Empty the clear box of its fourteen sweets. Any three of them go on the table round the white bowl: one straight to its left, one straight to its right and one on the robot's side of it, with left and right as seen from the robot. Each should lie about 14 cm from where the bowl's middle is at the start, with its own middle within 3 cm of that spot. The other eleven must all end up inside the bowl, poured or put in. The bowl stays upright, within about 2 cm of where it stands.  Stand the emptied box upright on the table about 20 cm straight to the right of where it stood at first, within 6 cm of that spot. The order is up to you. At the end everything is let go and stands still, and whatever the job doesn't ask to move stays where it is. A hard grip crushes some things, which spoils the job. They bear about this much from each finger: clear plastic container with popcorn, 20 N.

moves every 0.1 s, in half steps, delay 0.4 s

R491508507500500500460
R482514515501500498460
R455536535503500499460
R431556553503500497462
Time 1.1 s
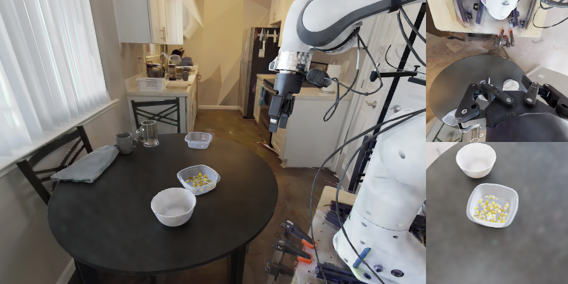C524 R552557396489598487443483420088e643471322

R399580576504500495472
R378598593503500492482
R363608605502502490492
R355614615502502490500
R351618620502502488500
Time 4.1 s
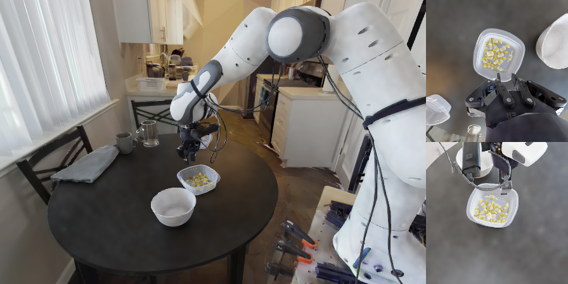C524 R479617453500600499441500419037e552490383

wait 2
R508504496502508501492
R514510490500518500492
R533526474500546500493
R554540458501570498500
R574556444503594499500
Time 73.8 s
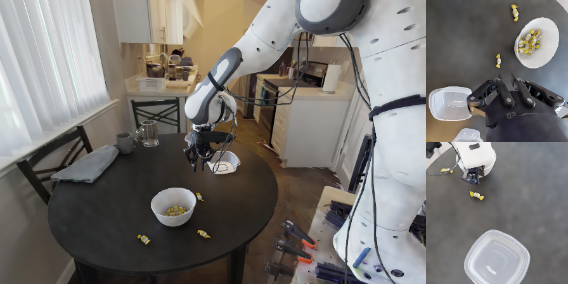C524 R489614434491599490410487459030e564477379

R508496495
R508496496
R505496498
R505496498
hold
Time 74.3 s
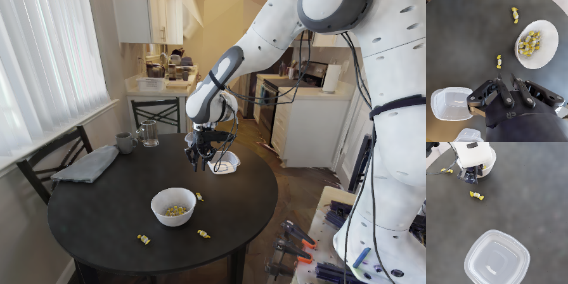C524 R490614433491599489409488459030e565476378

hold
hold
hold
hold
hold
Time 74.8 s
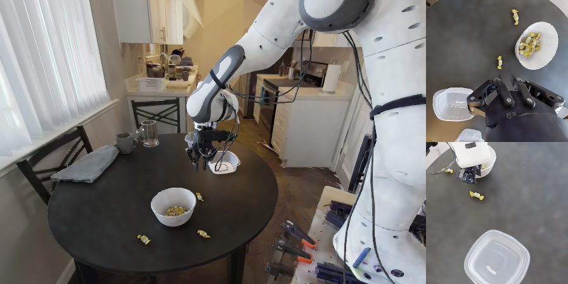C524 R491613433492599489409488460030e566476378

hold
hold
hold
hold
hold
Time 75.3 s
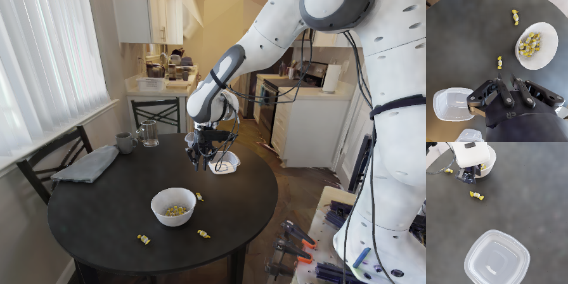C524 R491613433492599489409488460030e566476378

hold
hold
hold
hold
hold
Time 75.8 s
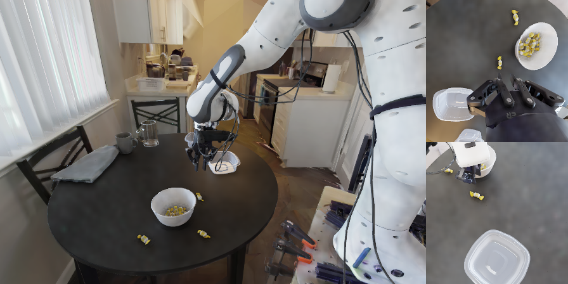C524 R491613433492599489409488460030e566476378

hold
hold
hold
hold
hold
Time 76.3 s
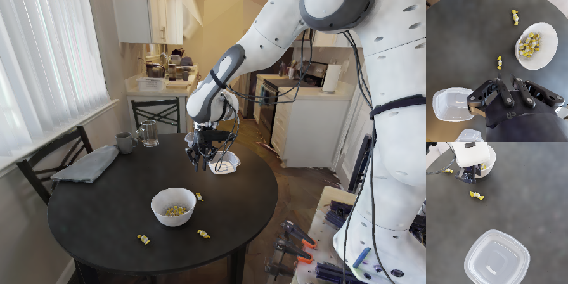C524 R491613433492599489409488460030e566476378

done
